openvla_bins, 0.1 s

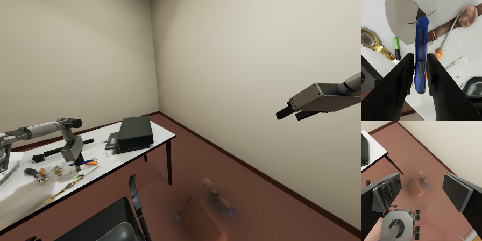R 440 -19 465, -4 40 92, 100 4 2, 72. L -656 270 754, -9 88 47, -34 -47 82, 19. Base. Camera 648, 0 -90 -44

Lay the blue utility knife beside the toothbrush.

128 128 128 128 128 128 252 126 128 127 128 132 130 0 128 128 128
